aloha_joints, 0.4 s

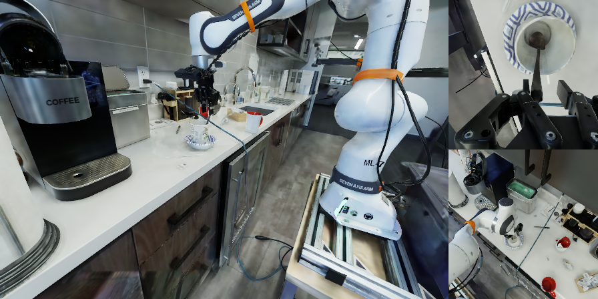R joints -41 11 48 -111 -18 116 117, 576 14 162, -5 -13 -99, 98 -22 -2, 42. Camera 103 649 334, 46 -79 -41, -84 -53 7
[-0.710, 0.195, 0.834, -1.946, -0.321, 2.020, 2.044, 0.48]

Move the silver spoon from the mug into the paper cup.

[-0.754, 0.002, 0.854, -1.937, -0.154, 1.900, 1.927, 0.47]
